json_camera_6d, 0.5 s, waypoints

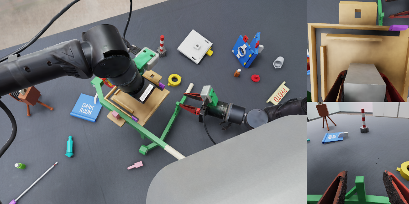R 114 -2 760, -90 -27 34, 42 -77 49, 39. L -44 -26 569, 14 22 96, 81 54 -24, 32. Camera 783, 0 -41 -91
{"right": {"position": [0.114, -0.002, 0.760], "rotation": [-0.129, -0.582, -0.803, 0.419, -0.766, 0.487], "gripper": 0.039}, "left": {"position": [-0.044, -0.026, 0.569], "rotation": [0.572, -0.814, 0.103, 0.808, 0.536, -0.244], "gripper": 0.032}}

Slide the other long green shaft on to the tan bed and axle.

{"right": {"position": [0.118, 0.025, 0.777], "rotation": [-0.115, -0.470, -0.875, 0.477, -0.799, 0.366], "gripper": 0.040}, "left": {"position": [-0.044, -0.026, 0.569], "rotation": [0.572, -0.814, 0.104, 0.808, 0.537, -0.243], "gripper": 0.000}}
